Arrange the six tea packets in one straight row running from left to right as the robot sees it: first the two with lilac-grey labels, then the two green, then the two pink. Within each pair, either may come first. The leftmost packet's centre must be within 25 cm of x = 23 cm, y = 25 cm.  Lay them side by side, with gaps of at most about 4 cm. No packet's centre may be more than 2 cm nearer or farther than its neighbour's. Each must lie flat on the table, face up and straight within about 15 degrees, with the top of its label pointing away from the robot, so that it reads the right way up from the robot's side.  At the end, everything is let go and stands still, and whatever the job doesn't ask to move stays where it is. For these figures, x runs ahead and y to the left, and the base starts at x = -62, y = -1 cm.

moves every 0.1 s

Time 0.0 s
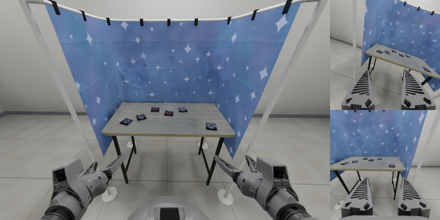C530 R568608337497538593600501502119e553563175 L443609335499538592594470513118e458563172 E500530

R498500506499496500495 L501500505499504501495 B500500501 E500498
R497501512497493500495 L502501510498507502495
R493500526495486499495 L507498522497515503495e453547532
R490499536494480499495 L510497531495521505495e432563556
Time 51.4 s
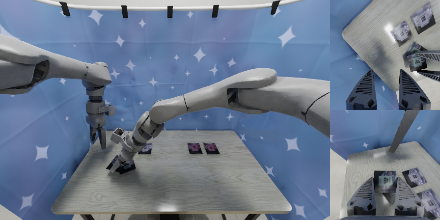C530 R444637350445583513524501597085e567539326 L409625367486597480583501444095e426503317 E500530

R561493540500493499500
R560494541501493500500
R558494541501492501500e540497492
R558498540500492501500e534504491
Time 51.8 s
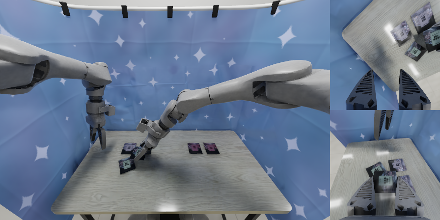C530 R468636366445583506511500599085e583535325 L409625367486597480583501444095e426503317 E500530

R559504538499494500500
R557510536500494500500
R553511536500493501500
R539515526500494501500
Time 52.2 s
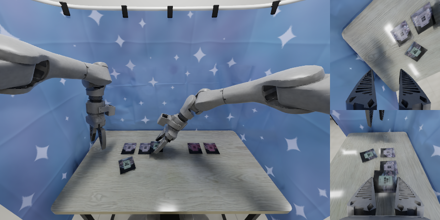C530 R488639379444583500502501600085e590537322 L409625367486597480583501444095e426503317 E500530

R527519517500496500500
R513518506e497520497
R504516501e497517497
R502514497
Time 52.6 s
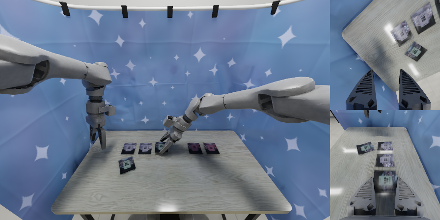C530 R495646385444583499499500600085e589544321 L409625367486597480583501444095e426503317 E500530

R500509498
R499504498
R499502498
R499501498
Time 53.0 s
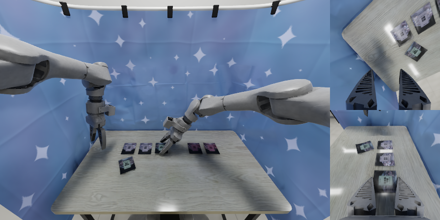C530 R495648384444583499499501600085e589546321 L409625367486597480583501444095e426503317 E500530

R499500498
R499500498
R499500498
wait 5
R500500500500500500514
R500500500500500500513
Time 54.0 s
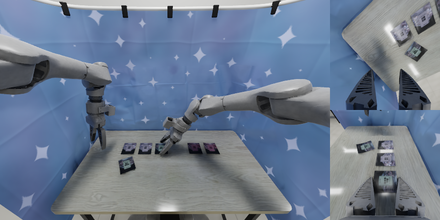C530 R495648384444583498498501600093e589545321 L409625367486597480583501444095e426503317 E500530

R500491500500500500507
R500482500
R486471493500496500500
R471464484500491500500
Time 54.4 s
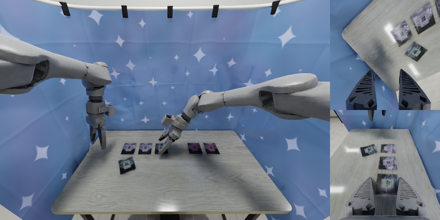C530 R493642382445583496495501600096e589542322 L409625367486597480583501444095e426503317 E500530

R455469475501487501500
R448478470501485501500
R445489466500484500500e464507508
R443493467500484500500e457512506
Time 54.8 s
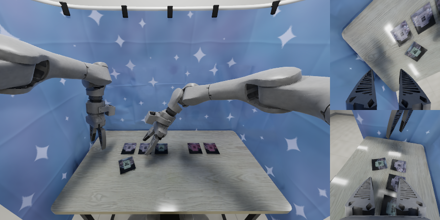C530 R471632368447583484472500596096e577540325 L409625367486597480583501444095e426503317 E500530

R449506465499486500500
R451507468500487500500
R465508477500491500500
R477508486499495501500
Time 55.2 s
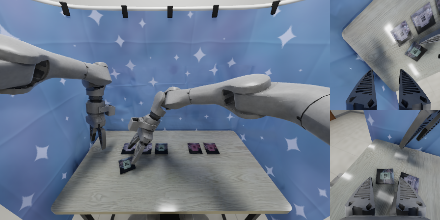C530 R456635357450583476458501591097e563544325 L409625367486597480583501444095e426503317 E500530

R490506494
R496502497
hold
hold
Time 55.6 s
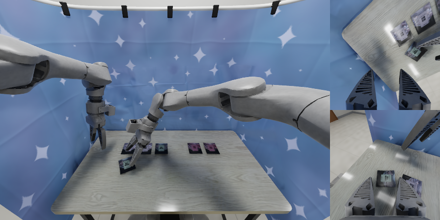C530 R454636356450583475456501590097e560546324 L409625367486597480583501444095e426503317 E500530

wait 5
R497509500
R494517500
R490523496
R490526494
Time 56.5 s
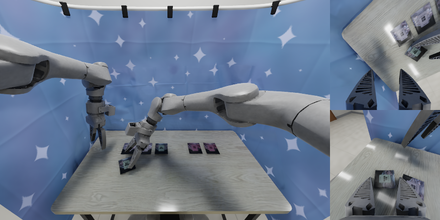C530 R452641356449583475457501590097e557549323 L409625367486597480583501444095e426503317 E500530

R492521494
R494515495
R496510497
R497508498
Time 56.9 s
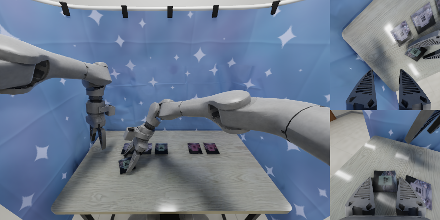C530 R450647355449583475457501590097e554553321 L409625367486597480583501444095e426503317 E500530

R499505499501499499495
R500503498501499499495
R500501499500500500495
R501500501500500500495
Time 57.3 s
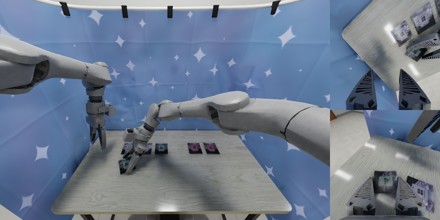C530 R449648354450583475457501590089e553554321 L409625367486597480583501444095e426503317 E500530

R502500502500500500495
R501500501500500500495
R501500499500500500495
R501501499500500500495
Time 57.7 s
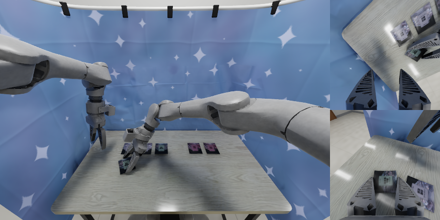C530 R449648354450583475456501590085e553554321 L409625367486597480583501444095e426503317 E500530

R501500502500500499495
R500500502500500499508
hold
hold
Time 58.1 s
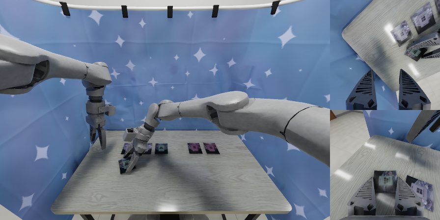C530 R449648355450583475457501590084e553553321 L409625367486597480583501444095e426503317 E500530

hold
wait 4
R504491501
R508481503500501500500
R528474514500506501500
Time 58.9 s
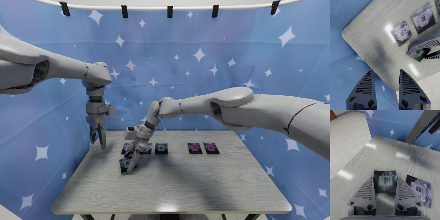C530 R452644354450583475457502590084e558550322 L409625367486597480583501444095e426503317 E500530

R547472523501510501500
R562478530501512500500
R566484530500512500500e560491495
R567490530500512501500e556499489
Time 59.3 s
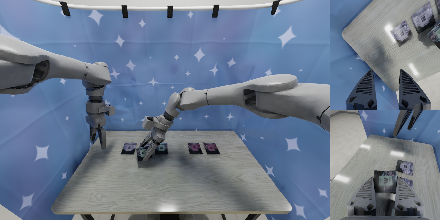C530 R475636365447583484471500596084e580543324 L409625367486597480583501444095e426503317 E500530

R569497527500513501500
R569502527500513500500
R568503528500512500500
R565506528500512501500
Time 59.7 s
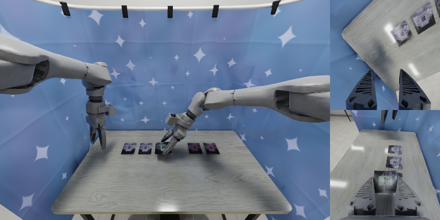C530 R499637375445583491486501599084e597543318 L409625367486597480583501444095e426503317 E500530

R564510527500512501500e528514480
R551517519500509500500e518518484
R537525509499507500500
R518520504499503501500
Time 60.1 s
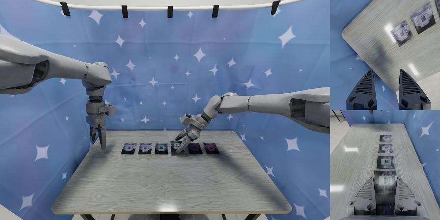C530 R519642384445583499499501600084e605547313 L409625367486597480583501444095e426503317 E500530

R507516503
R500512500
R498508499
R498504499
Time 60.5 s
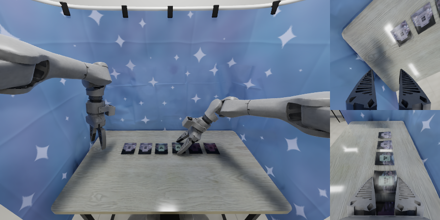C530 R522647385444583499500501600084e604550312 L409625367486597480583501444095e426503317 E500530

R498502499
R498500500
R498500500
R498500500
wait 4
R500500500500500500514
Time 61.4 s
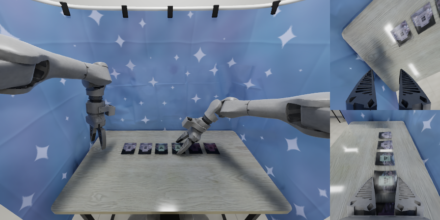C530 R521648384444583499499501600087e604550312 L409625367486597480583501444095e426503317 E500530

R500500500500500500513
R500491500500500500507
R500483500
R507464502
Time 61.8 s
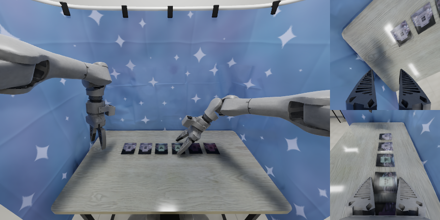C530 R521643384444583498499501600096e605548312 L409625367486597480583501444095e426503317 E500530

R513449502
R520445504
R524449503
R520463502e513488492
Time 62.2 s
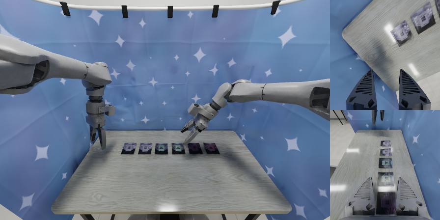C530 R528626384444583498499501600096e611540310 L409625367486597480583501444095e426503317 E500530

R514476503e509495494
R509493499
R504498499
R502499499
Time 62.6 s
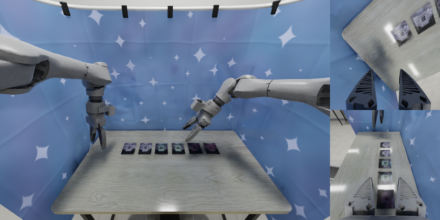C530 R531621385444583499499501600096e613539309 L409625367486597480583501444095e426503317 E500530

R502499499
hold
hold
hold
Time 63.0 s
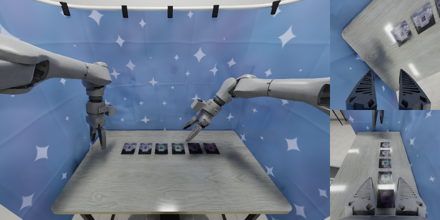C530 R531620385444583499499501600096e613538309 L409625367486597480583501444095e426503317 E500530

hold
hold
hold
hold
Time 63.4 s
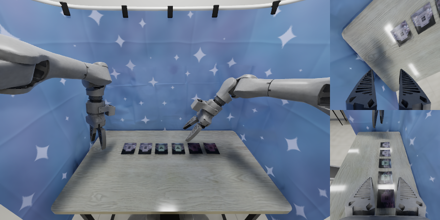C530 R531620385444583499499501600096e613538309 L409625367486597480583501444095e426503317 E500530

hold
hold
hold
hold
